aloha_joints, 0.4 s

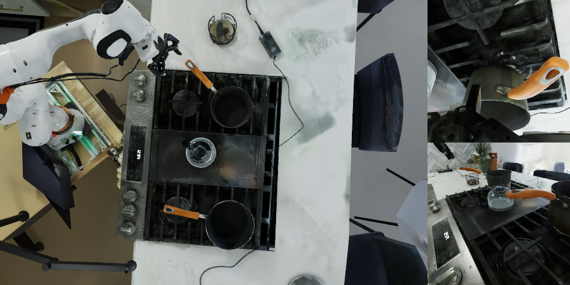R joints -32 -11 18 -121 -26 126 62, 542 -206 256, 17 -47 -87, 90 43 -6, 84. Camera 447 -565 1469, 2 3 -100, 78 -62 0
[-0.553, -0.198, 0.316, -2.104, -0.458, 2.192, 1.088, 1.00]

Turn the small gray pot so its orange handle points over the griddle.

[-0.572, 0.100, 0.329, -1.777, -0.632, 2.039, 1.436, 1.00]
